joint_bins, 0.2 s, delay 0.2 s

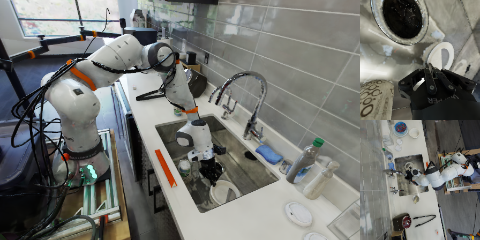R joints 26 64 -23 -114 71 184 95, 533 -154 28, 19 -37 -91, 46 -79 41, 9. Camera 123 -592 803, 34 75 -57, 93 -37 6

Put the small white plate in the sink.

128 129 128 129 127 128 129 8
